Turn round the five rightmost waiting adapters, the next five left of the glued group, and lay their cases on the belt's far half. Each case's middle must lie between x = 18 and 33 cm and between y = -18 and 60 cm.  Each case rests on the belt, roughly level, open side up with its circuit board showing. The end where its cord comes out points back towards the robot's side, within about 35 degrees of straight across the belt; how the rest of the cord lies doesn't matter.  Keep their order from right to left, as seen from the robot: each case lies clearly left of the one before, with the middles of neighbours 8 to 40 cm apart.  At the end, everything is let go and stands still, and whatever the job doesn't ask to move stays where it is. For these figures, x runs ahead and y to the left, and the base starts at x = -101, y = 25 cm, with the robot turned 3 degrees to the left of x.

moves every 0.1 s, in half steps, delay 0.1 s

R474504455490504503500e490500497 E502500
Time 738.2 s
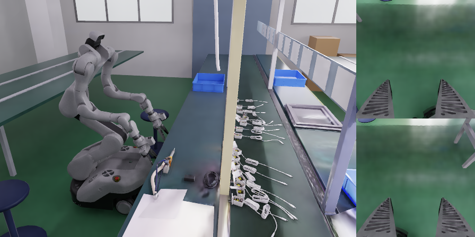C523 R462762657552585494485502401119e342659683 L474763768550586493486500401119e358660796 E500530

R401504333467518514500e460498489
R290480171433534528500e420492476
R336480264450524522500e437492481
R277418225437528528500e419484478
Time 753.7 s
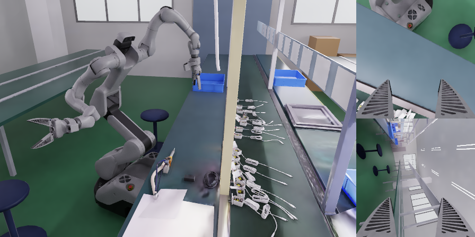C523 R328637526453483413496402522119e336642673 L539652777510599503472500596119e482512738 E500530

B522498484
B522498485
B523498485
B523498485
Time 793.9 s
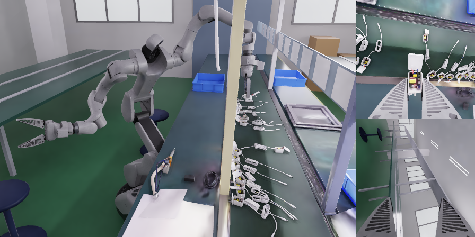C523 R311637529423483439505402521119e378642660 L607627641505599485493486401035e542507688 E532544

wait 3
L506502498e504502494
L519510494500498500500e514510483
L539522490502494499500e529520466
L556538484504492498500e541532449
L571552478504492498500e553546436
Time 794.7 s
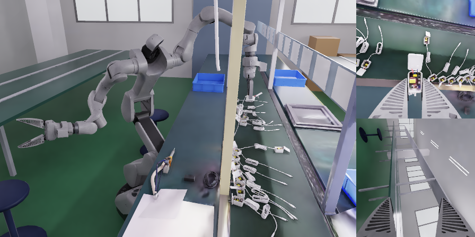C523 R311637529423483439505402521119e378642660 L614630639507599487495487401035e547511682 E532544

L586566476504492498500e562562426
L590582476504492498500e566578421
L592596480506494498500e567592419
L590610485509494496500e564606422
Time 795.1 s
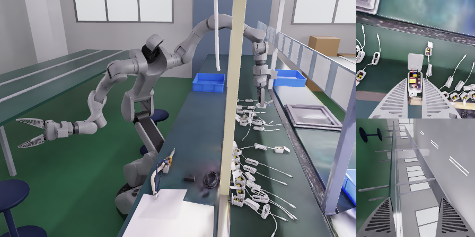C523 R311637529423483439505402521119e378642660 L633644634511599490500490401035e558525668 E532544

L586620487508496494500e558618427
L580626487507500495500e553628436
L571628493508502494500e544634446
L553630497508502494500e536634456
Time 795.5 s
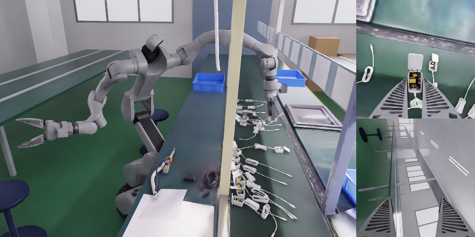C523 R311637529423483439505402521119e378642660 L650666632516599495500495400035e568547656 E532544

L540628496507504497500e525628467
L532618499506506498500e520622481
L519606503504506498500e512608488
L507588501504506498500e505586491
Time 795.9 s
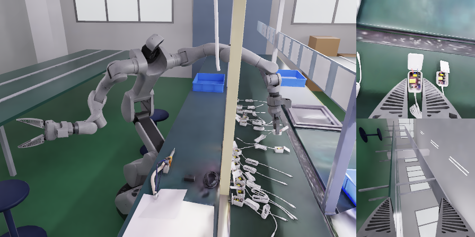C523 R311637529423483439505402521119e378642660 L658688632519598498496499400035e572569651 E532544

L502566499e500564496
L501542497e502540499
L498520496e500518500
L499506498
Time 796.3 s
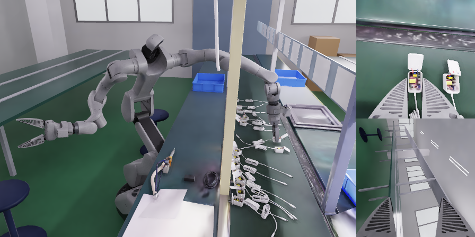C523 R311637529423483439505402521119e378642660 L658697632519598499494500400035e573579650 E532544

hold
L498500494
L498500496
L500500496
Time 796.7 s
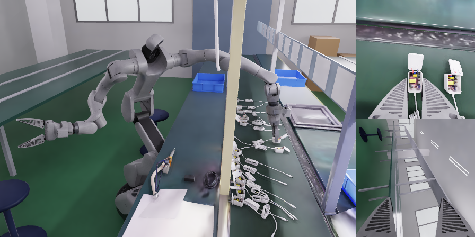C523 R311637529423483439505402521119e378642660 L658697632519598499494501400035e573580650 E532544

L502498495
hold
hold
hold
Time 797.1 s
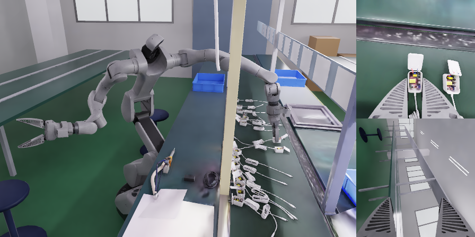C523 R311637529423483439505402521119e378642660 L658697631519598499495500400035e573580650 E532544

L500502500
L500506500
L500508500
L498508501
L498506501
L499506498
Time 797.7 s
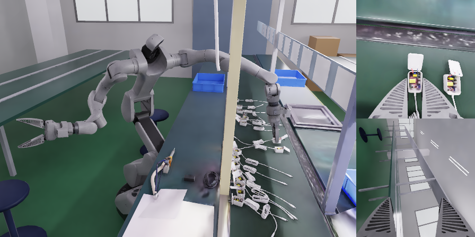C523 R311637529423483439505402521119e378642660 L658698631519598499495500400035e573581650 E532544

L499508498e496516495
L500508500500502500500
L496508495
L497506497
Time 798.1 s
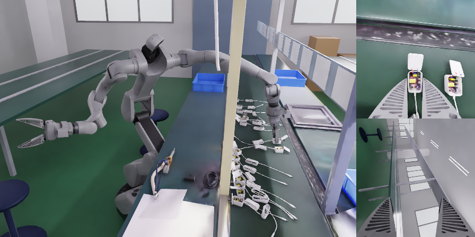C523 R311637529423483439505402521119e378642660 L658699631519598499494500400035e573583650 E532544

L500506500
L501508502
L498506501
L497504499
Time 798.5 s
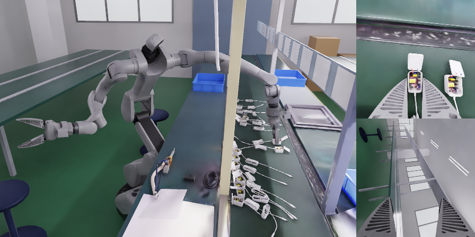C523 R311637529423483439505402521119e378642660 L658700631519598499494500400035e573584650 E532544

hold
hold
hold
hold
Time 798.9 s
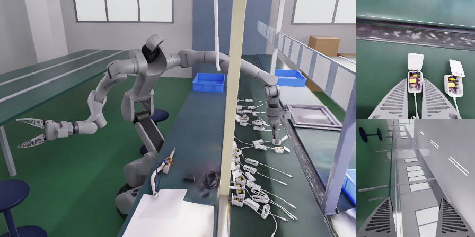C523 R311637529423483439505402521119e378642660 L658700631519598499494500400035e573584650 E532544

L498502501500500500523
L498502501500500500524
L502498499500500500516
L504496500
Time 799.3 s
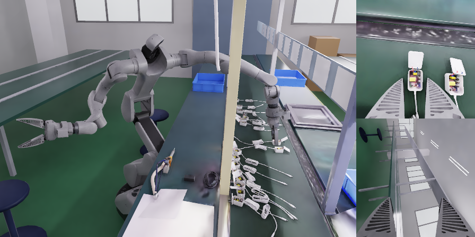C523 R311637529423483439505402521119e378642660 L658700631519598499494500400056e573584650 E532544

hold
L496504502
hold
L499488498
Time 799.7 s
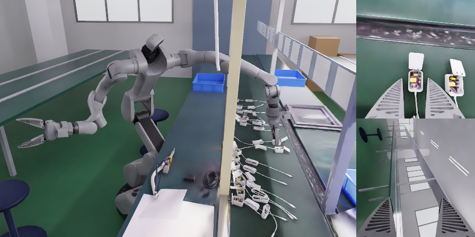C523 R311637529423483439505402521119e378642660 L658700631519598499494500400057e573583650 E532544

L496476500
L497466499
L499464498
L500464500
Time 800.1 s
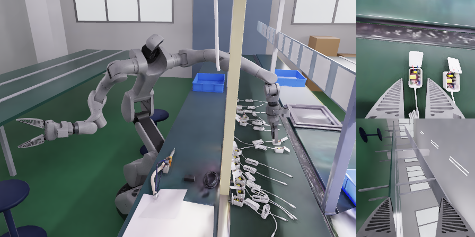C523 R311637529423483439505402521119e378642660 L656696631518598499494500400057e572578649 E532544

L500464500
L502468499
L504470500497486499500
L505470502495470498500
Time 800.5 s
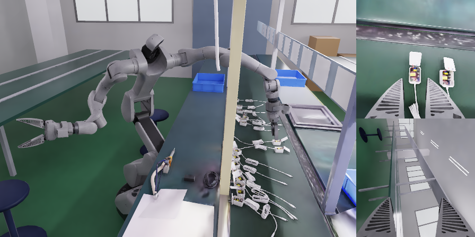C523 R311637529423483439505402521119e378642660 L656690631518598499501499400057e571571648 E532544

L504468500493462499500
L504466498493462499500
L504478498487430499500
L503490501480400500500
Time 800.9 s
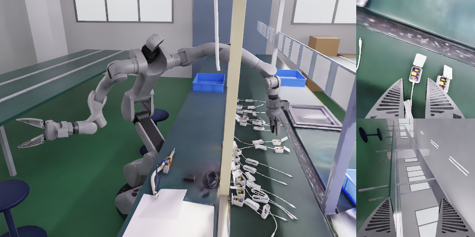C523 R311637529423483439505402521119e378642660 L656686630519598498532492405057e570564649 E532544

L502494510481388502500
L503494512481388502500
L503496512481388502500
L501498513481388502500e487506480
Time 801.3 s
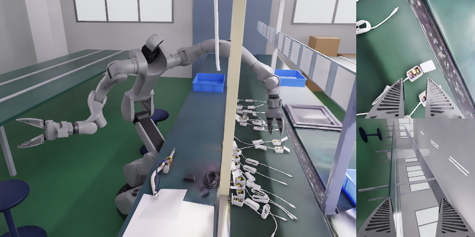C523 R311637529423483439505402521119e378642660 L656685630519598498593481469057e568558648 E532544

L500498511489434500500e489510481
L501500506500480500500
hold
hold
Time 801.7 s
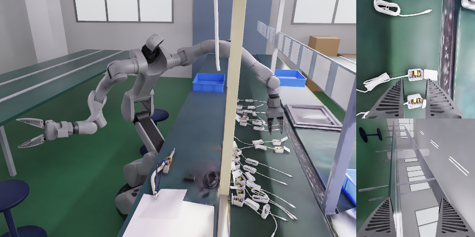C523 R311637529423483439505402521119e378642660 L656685631519598499597481487057e567559646 E532544

hold
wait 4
L504500524500490500500e505496507
L509498592501466502500e515488524
L504498677501434506500e528480549
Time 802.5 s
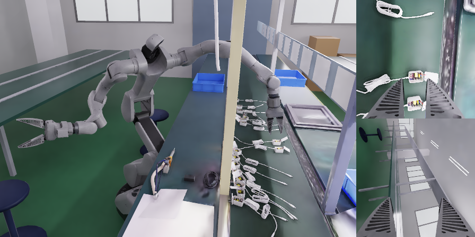C523 R311637529423483439505402521119e378642660 L657685638518598501598482496057e569558649 E532544

L474502738500408511500e537474569
L426512761503396516500e536472582
L375518743501394523500e534474588
L347520694500402526500e528480584
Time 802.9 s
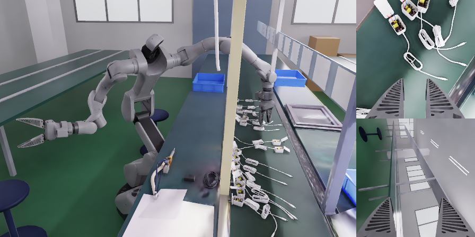C523 R311637530422483440505402521119e378642661 L644687687503599511579491560057e574554661 E532544

L353518632498422525500e520488570
L397512569497452519500e513494545
L455506522500480509500e504498520
L490502502
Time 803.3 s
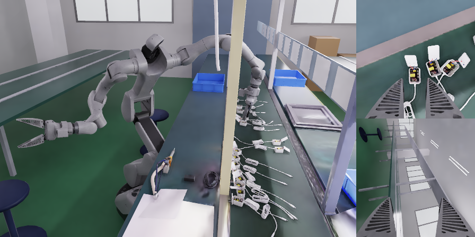C523 R311637529423483439505402521119e378642660 L623690706486599509551500586057e578553671 E532544

hold
hold
hold
L503508497
L505516496499498498500
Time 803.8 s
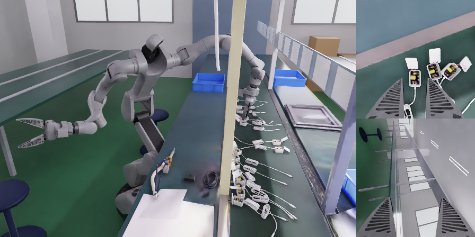C523 R311637529423483439505402521119e378642660 L624690705486599508551500586057e578553672 E532544

L503520497
L504520498
L504516498
L501514502
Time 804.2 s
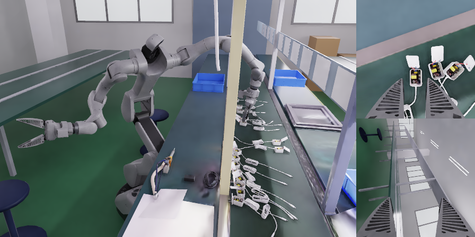C523 R311637529423483439505402521119e378642660 L624693705486599508550500587057e579555672 E532544

L501514502
L500514500
L500514500
L500514500
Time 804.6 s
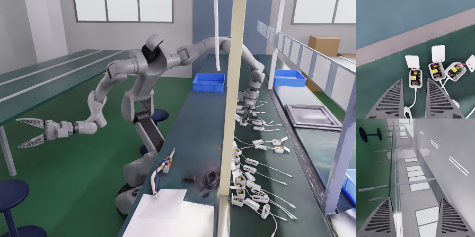C523 R311637529423483439505402521119e378642660 L624696705486599508550500587057e579557672 E532544

L501512502
L501510502
L500510500
L500510500
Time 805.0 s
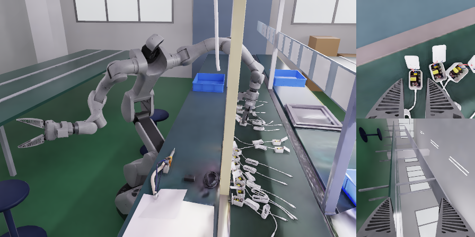C523 R311637529423483439505402521119e378642660 L623697705487599508550500587057e579558672 E532544

L500508500
L500508500
L502508499
L502508499
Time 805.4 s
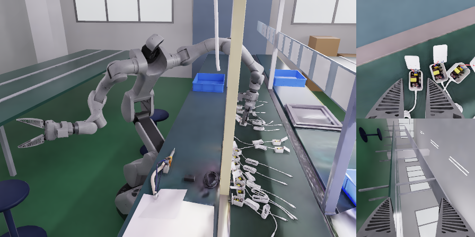C523 R311637529423483439505402521119e378642660 L623698705486599508550500587057e580558672 E532544

L500508500
L501508502
L500508500
L500508500
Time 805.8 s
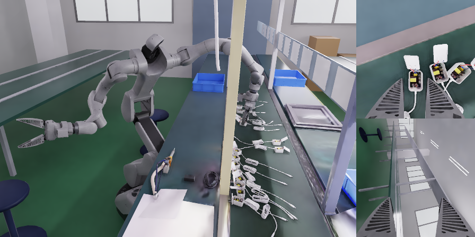C523 R311637529423483439505402521119e378642660 L623699706486599508550500587057e580559672 E532544

L502508499
L500508500
L500506500
L500504500
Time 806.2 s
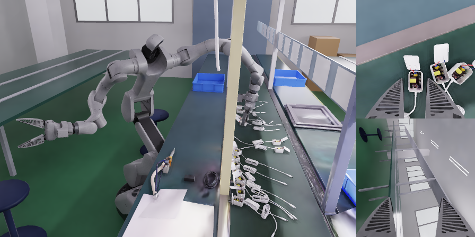C523 R311637529423483439505402521119e378642660 L623700706487599508550500587057e580560672 E532544

L500504500
hold
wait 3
L500500500499498498495
L500500500499498498495
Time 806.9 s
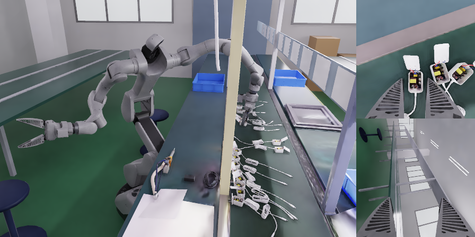C523 R311637529423483439505402521119e378642660 L623701705487599508550500587055e580560672 E532544

L500498500500500500489
L501498502500500500489
L499500503500500500489
L497500503500500500489
